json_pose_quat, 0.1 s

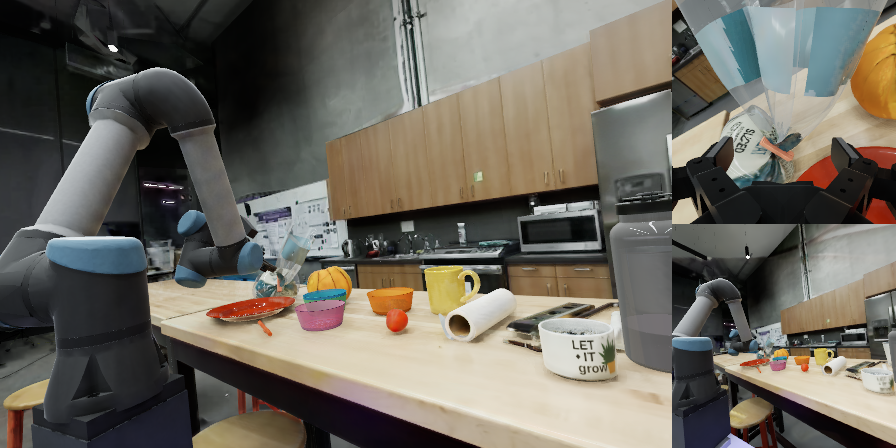R 592 179 147, 88 -12 -47, -38 -77 -52, 85. Camera -289 -547 207, 88 47 3, 47 -88 -11
{"arm": {"position": [0.592, 0.179, 0.147], "rotation": [0.126, -0.795, 0.318, -0.501], "gripper": 0.085}}

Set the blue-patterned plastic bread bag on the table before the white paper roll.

{"arm": {"position": [0.633, 0.181, 0.123], "rotation": [0.118, -0.790, 0.330, -0.502]}}
